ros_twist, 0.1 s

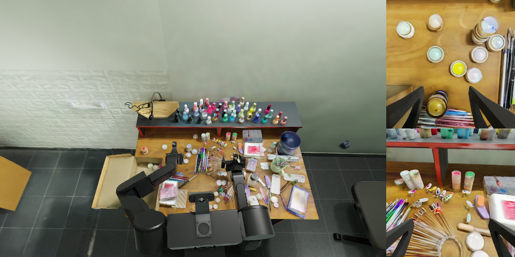R 447 -225 124, 93 1 -37, 1 -100 -1, 99. L 476 128 97, 45 -5 -89, -10 -99 1, 60. Camera -109 28 1403, 52 -2 -85, -6 -100 -2

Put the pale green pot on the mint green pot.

right_twist: {linear: {x: 0.000, y: 0.000, z: 0.000}, angular: {x: 0.00, y: 0.00, z: 0.00}}
right_gripper: {position: 0.099}
left_twist: {linear: {x: 0.125, y: 0.012, z: 0.017}, angular: {x: -0.02, y: 0.05, z: 0.05}}
left_gripper: {position: 0.060}
